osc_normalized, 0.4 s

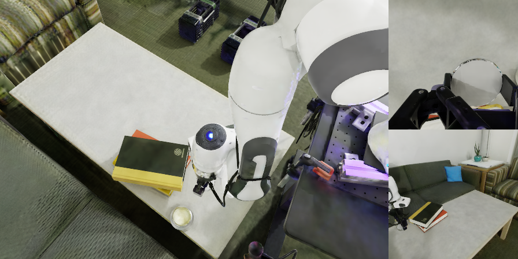R 420 222 92, 0 0 -100, -1 100 0, 64. Camera 323 501 1007, 21 -42 -88, -90 -44 0

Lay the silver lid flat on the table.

[-0.007, -0.030, -0.358, 0.000, 0.000, 0.000, 0.48]
